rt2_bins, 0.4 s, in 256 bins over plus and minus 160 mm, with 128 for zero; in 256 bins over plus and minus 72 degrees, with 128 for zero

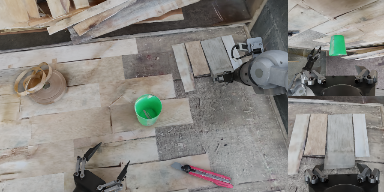R 598 -276 7, 43 6 -90, 16 -99 1, 87. L 331 96 131, 79 -56 -26, 58 82 0, 89. Camera 156 31 857, 42 -3 -91, -6 -100 0

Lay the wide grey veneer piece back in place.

0 86 122 159 128 128 128 7 128 128 128 128 128 128 0
